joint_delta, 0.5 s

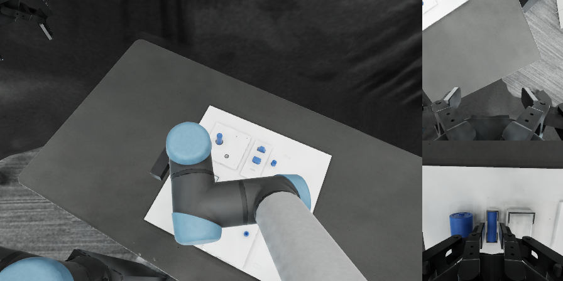R joints -148 -75 124 -139 -90 -58, 323 116 40, 0 0 -100, 100 0 0, 23. L joints -167 -104 100 -86 -90 133, 351 469 363, -1 0 -100, -87 50 1, 85. Camera 154 -10 766, 39 19 -90, 44 -90 0

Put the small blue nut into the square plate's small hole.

R497463491546500497500 L500500500500500500499
